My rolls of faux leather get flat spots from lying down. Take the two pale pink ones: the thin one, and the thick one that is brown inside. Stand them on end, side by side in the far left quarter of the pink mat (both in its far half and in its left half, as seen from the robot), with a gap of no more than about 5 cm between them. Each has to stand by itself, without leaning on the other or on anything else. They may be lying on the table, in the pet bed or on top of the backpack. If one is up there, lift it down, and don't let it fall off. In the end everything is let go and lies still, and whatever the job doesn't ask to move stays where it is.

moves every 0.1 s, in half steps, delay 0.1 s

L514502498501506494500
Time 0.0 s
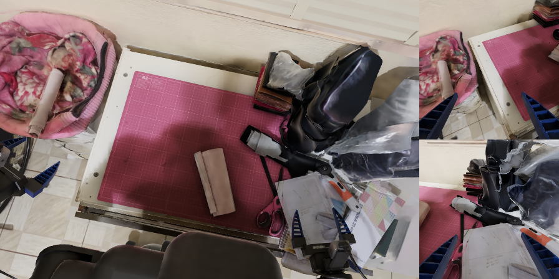C574 R595719263495528596600498506103e561676144 L417692297546560566583498444102e398684198

L528504495502512487500
L549508491504522477500e503496491
L565510488505530471500e501494494
L574518483503538471500
L582514483507544470500
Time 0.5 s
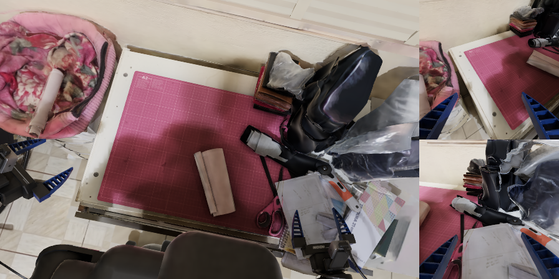C574 R595719263495528596600498506103e561676144 L430694294570547554566487426102e398685200

L587510485507550472500e483508544
L587510485508552476500e475494551
L584514483507554484500
L584514483510554488500
L583510485513554494500
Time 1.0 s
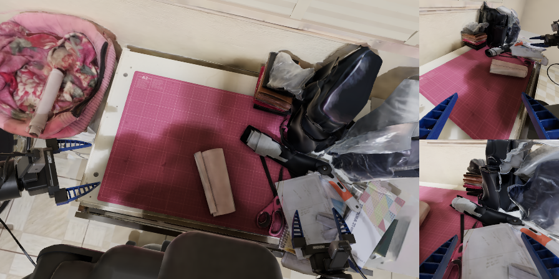C574 R595719263495528596600498506103e561676144 L452697290594529518522486404102e394687215

L582512483514556498500e476480594
L580512484517556503500e473466600
L578516482516554509500
L576514482521552513500
L573512485523550514500
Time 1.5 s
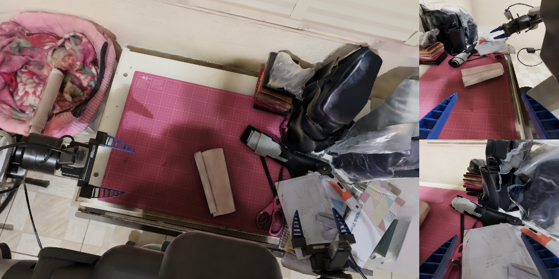C574 R595719263495528596600498506103e561676144 L472701286591533476475501403102e393684240

L571512485523546516500e510460604
L569514488526544520500e518456602
L567516486529544523500
L569512486531542525500
L569512486533540527500e556462598
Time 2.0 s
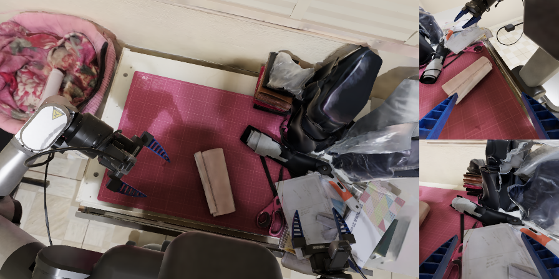C574 R595719263495528596600498506103e561676144 L488704283572554456442512419102e399678263

L569512486535538526500e563452594
L565516488538534530500
L567516488540534529500
L567514488542532529500
L567516488544528531500e608426570
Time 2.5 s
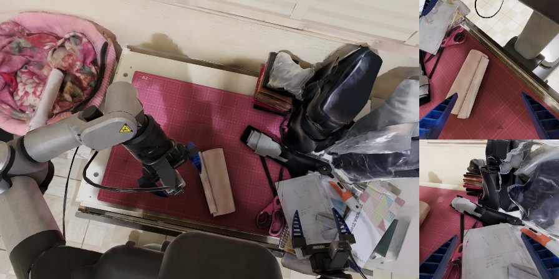C574 R595719263495528596600498506103e561676144 L506709280538585464416514447102e422666286

L563518491544526531500
L562518493546524532500
L560520493546518532500e643406525
L560522495548516530500
L551524499543514527500
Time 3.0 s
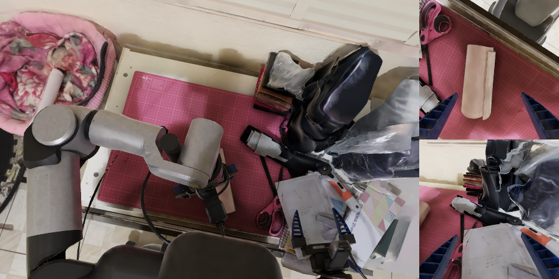C574 R595719263495528596600498506103e561676144 L522715278508600497406506466102e453648296

L542522499539510524500e627434471
L531518503529506517500e596446469
L523514504522506512500
L511508504513502506500
L504504501
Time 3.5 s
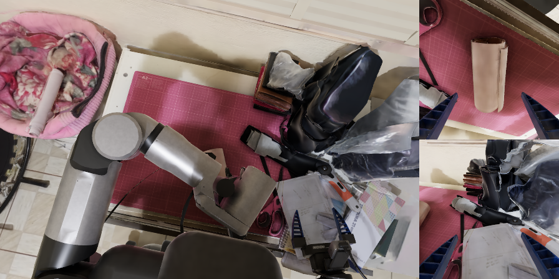C574 R595719263495528596600498506103e561676144 L530719278495598520404500473102e476638291

hold
hold
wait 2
L499516506
L498534511
L497554515
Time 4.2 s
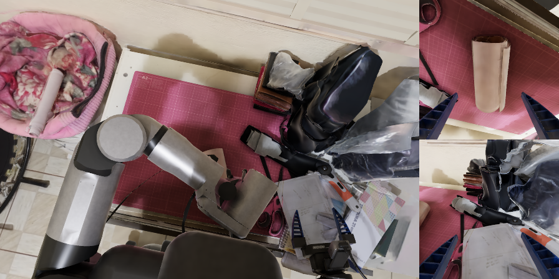C574 R595719263495528596600498506103e561676144 L530722279495598521404501473102e477640291

L497566517500498502500
L495572517
L495572515
L494560511e506518499
L495548507e509502496
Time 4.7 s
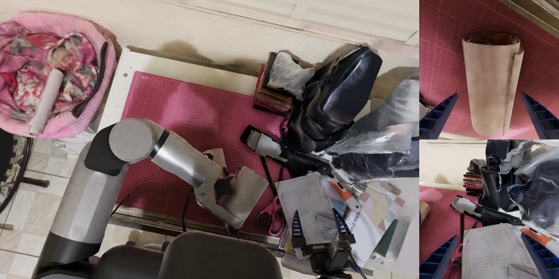C574 R595719263495528596600498506103e561676144 L529739283494598521404500472102e477647291

L495528507
L497518505
L500510502500500500460
L500506500500500500460
L500502500500500500460
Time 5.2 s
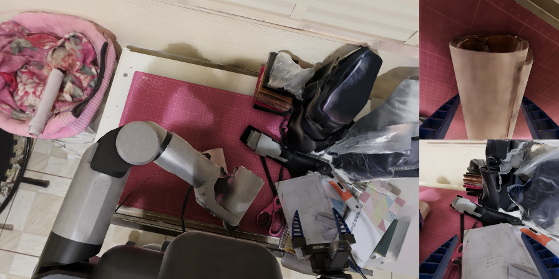C574 R595719263495528596600498506103e561676144 L529743284494597522404500472069e478648291

L500500500500500500460
L500500500500500500460
L500500500500500500460
L500500500500500500460
L500500500500500500460
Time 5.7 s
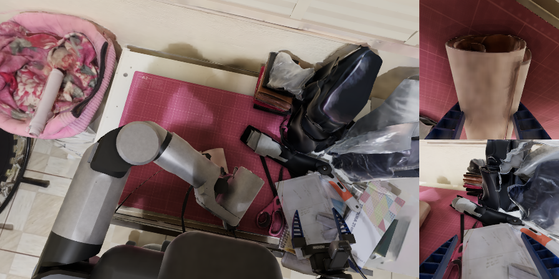C574 R595719263495528596600498506103e561676144 L529743284494597522404500472057e478647291

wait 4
L500482500
L500462500498498498490
L495436515492492487490
L487422531486484478490
L478426547478474469490e378452524
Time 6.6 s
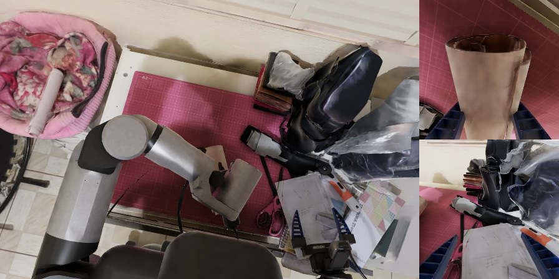C574 R595719263495528596600498506103e561676144 L527732287500599516406505466056e468643293

L476438549473470462490e361472517
L470452558473468462490
L469464554471470462490
L469470554471468462490
L470474558471466461490
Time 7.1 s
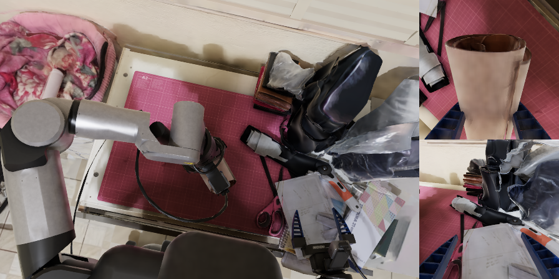C574 R595719263495528596600498506103e561676144 L521721300532595495423522440056e436642294

L470478558471468461490
L468482561471466462490
L470484558469466463490
L470486558469466461490e443558467
L470488560471466461490e454564468
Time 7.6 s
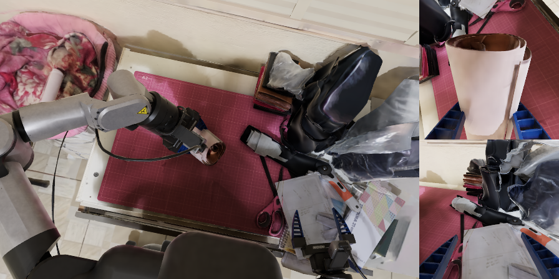C574 R595719263495528596600498506103e561676144 L514716314565574485452525416056e416652288

L470492558471466462490
L468494559469466463490
L468494561469468461490
L470498558471468461490
L470502558471468461490
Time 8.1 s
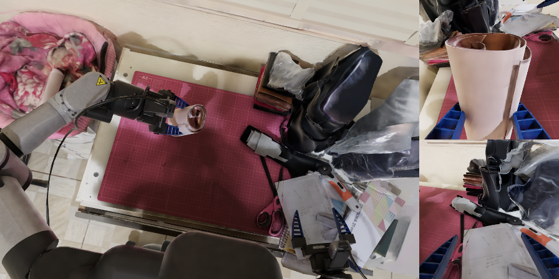C574 R595719263495528596600498506103e561676144 L507714327588547490482513402056e410665282

L473506552474472466490
L477508545477476472490
L485510531484482478490
L488514522489488484490
L494506511494494491490
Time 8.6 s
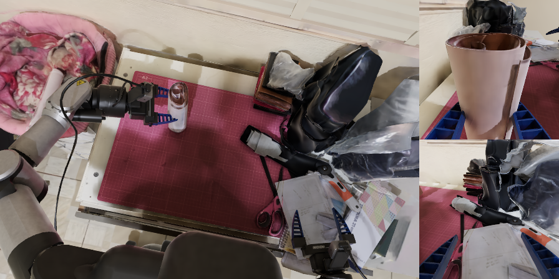C574 R595719263495528596600498506103e561676144 L501717338597523503504495400056e412677278

L499498506
L500494502
L502494500
L502494502
L500494500
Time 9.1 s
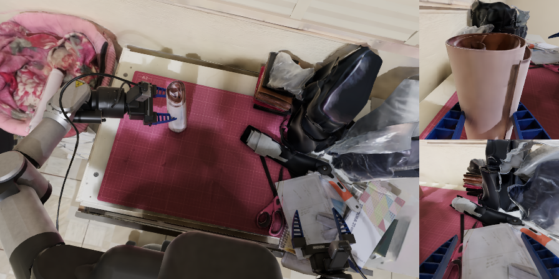C574 R595719263495528596600498506103e561676144 L501718339598521504506493400056e413679278

L500496500
hold
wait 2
L500502500
L500506500
L500508500
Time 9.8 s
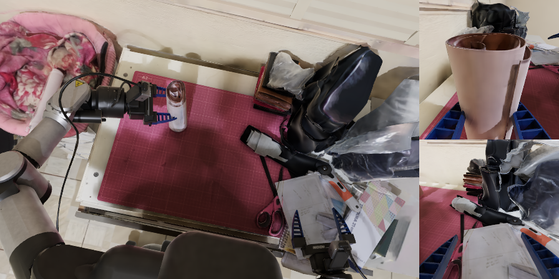C574 R595719263495528596600498506103e561676144 L501717339598520504506494400056e413679278

L500508500
L500508500
L498510500
L498508500
L500508500
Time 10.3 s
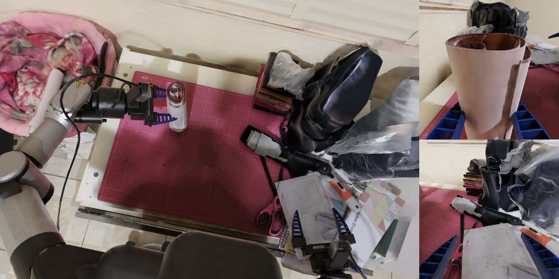C574 R595719263495528596600498506103e561676144 L501719339598520504506493400056e414680278

L500508498
L500510498
L498512500
L498512500
L500510500
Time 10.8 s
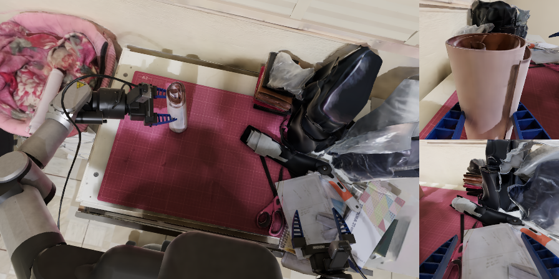C574 R595719263495528596600498506103e561676144 L501720339598520504506493400056e415681278

L500508498
L500508498
L500510498
L500500500
hold
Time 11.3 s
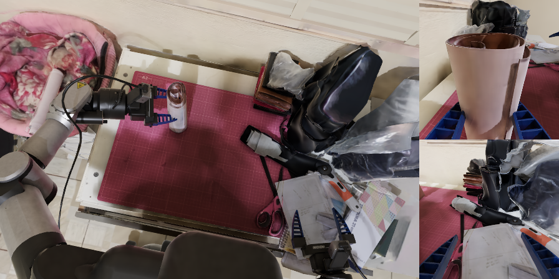C574 R595719263495528596600498506103e561676144 L501720339598520504506493400056e415681278

hold
hold
hold
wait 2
L500502500500500498539
L500502500500500498539
